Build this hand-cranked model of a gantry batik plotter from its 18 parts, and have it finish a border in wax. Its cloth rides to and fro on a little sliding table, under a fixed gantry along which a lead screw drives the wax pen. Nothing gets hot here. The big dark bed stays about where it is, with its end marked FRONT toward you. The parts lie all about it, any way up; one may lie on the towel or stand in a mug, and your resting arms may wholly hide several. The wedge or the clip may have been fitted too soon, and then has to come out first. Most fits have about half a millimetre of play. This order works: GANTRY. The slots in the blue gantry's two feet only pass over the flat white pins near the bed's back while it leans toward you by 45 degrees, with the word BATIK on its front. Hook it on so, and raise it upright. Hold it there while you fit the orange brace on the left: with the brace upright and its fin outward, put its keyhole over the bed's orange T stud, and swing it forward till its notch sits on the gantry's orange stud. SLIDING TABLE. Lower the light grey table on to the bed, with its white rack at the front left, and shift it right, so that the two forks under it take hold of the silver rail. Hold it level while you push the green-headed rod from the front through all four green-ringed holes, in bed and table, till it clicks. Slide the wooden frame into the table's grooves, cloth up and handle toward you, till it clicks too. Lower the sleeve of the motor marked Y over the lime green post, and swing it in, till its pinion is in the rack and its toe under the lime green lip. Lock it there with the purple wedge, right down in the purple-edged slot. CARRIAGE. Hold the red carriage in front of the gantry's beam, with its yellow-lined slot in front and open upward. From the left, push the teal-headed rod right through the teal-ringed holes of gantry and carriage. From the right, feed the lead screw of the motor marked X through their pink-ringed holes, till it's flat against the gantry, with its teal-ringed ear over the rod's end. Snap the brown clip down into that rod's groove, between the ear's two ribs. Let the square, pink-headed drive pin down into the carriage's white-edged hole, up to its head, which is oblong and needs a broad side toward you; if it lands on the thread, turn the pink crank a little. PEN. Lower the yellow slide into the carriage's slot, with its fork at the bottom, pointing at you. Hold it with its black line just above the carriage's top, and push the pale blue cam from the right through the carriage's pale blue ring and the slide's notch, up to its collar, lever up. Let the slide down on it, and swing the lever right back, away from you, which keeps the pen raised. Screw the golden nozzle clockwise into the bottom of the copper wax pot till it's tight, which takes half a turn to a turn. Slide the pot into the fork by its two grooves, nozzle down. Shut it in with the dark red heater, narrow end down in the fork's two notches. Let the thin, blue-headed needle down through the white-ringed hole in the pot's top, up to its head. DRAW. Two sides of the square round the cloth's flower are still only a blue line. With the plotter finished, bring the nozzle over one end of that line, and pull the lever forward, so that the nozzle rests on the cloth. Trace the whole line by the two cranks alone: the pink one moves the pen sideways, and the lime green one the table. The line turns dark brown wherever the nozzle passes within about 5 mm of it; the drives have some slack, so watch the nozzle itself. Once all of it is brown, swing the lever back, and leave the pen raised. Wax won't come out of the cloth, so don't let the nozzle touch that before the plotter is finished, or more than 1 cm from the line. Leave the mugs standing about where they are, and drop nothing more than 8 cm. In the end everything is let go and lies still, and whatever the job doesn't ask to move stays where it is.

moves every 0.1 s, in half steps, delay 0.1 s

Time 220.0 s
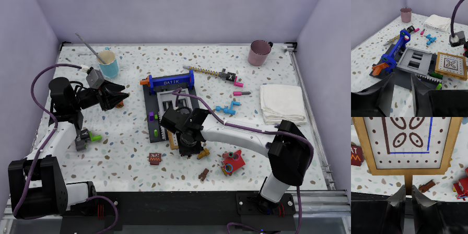C561 R510719334495598520598501520012 L459681376586506550550501414027

R480508531506504502490
R484508532506504501490
R485508530506504502490
R486508533506504502490
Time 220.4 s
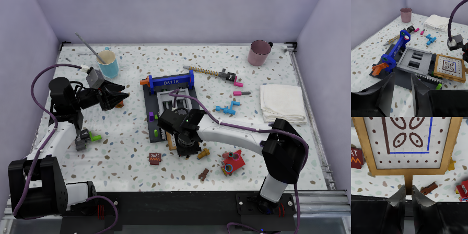C561 R509722335497598519598499519012 L459681376586506550550501414027

R486506533506502502490
R485504529506502502490
R485500524506500502490
R484494521507500505490
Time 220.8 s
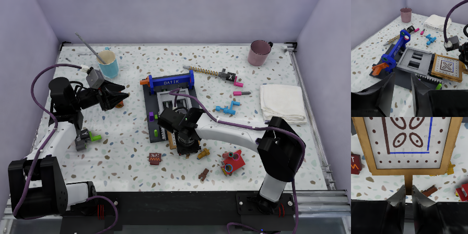C561 R510724336499598519598498517012 L459681376586506550550501414027

R482492521507500505490
R482492521507500505490
R484492521507498505490
R486494518505498504490
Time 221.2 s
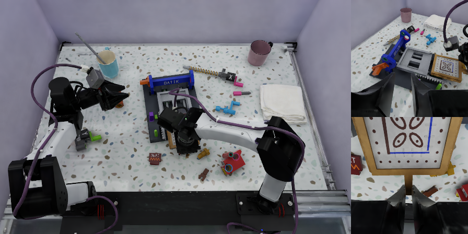C561 R508723337497598520598500518012 L459681376586506550550501414027

R492498514
R497500507
hold
hold
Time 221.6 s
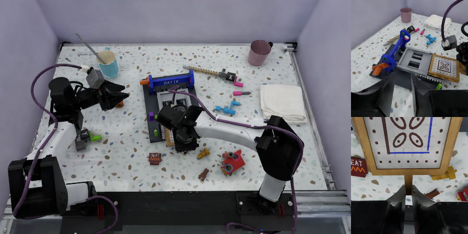C561 R507723339496598521598500518012 L459681376586506550550501414027

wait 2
R504502511499500497490
R509506519494500493490
R500506535497500497490
R496508540499500497490
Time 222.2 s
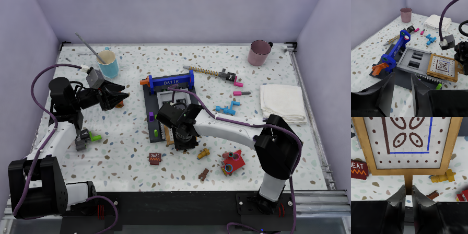C561 R507723343496598521598500518012 L459681376586506550550501414027

R496506535
R497504536
R501500533
R507500529495498496490
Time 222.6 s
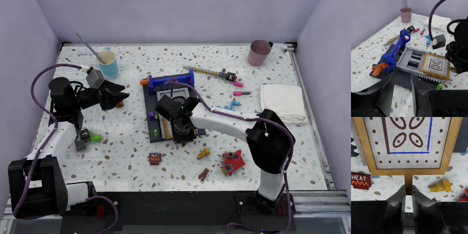C561 R506724348497598521598499518012 L459681376586506550550501414027

R507500529495498496490
R504500530495498496490
R506502520495500496490
R507500514
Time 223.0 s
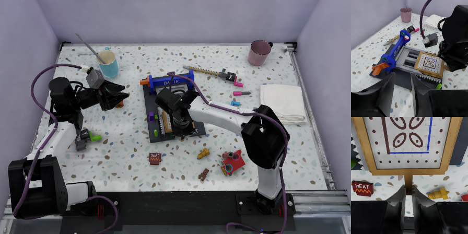C561 R505724355497598521598499518012 L459681376586506550550501414027

R506500511
R506500511
R506502511
R508502508
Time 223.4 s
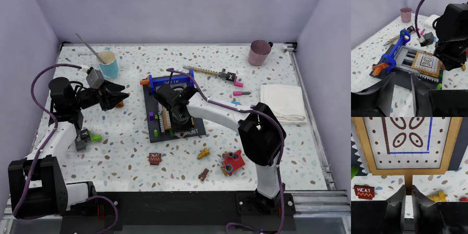C561 R504724357497598521598499518012 L459681376586506550550501414027

R502502505498502499490
R500500504499502502490
hold
hold
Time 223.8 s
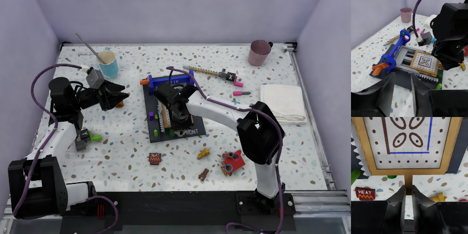C561 R504724358497598521598499518012 L459681376586506550550501414027

hold
hold
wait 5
R505502519500498496490
R507504538499498493490
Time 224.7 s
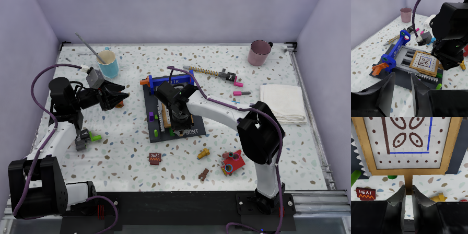C561 R504724360496598521598500518012 L459681376586506550550501414027

R503504558499498493490
R502502566498496495490
R501502564496496494490
R501500557496496494490
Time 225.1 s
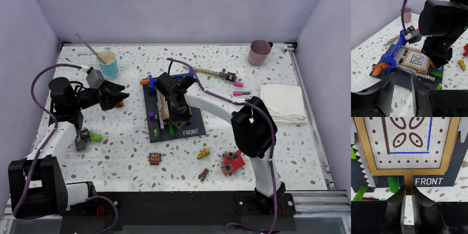C561 R502724370496598521598500517012 L459681376586506550550501414027

R504502541496498494490
R503502532496498494490
R505500524496498494490
R505500524498498495490
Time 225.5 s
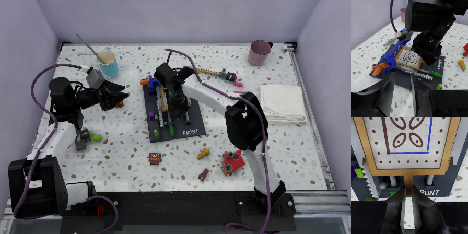C561 R501724377496598521598500517012 L459681376586506550550501414027

R506502516
R507500509
R504502515
R502502520
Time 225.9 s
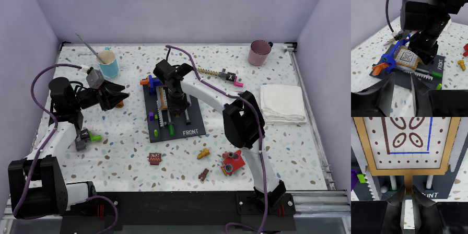C561 R501724379497598519598500517012 L459681376586506550550501414027

R502502525
R499500528506500501490
R495500531510500502490
R495500533512500503490
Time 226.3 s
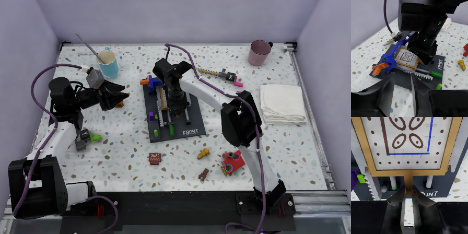C561 R501724379498599517598499517012 L459681376586506550550501414027

R495500533512500503490
R495500533512500503490
R495500531512500503490
R495500531512500503490
R495500531512500503490
R494500530512500503490
R494500528512500503490
R497496512
R499496508
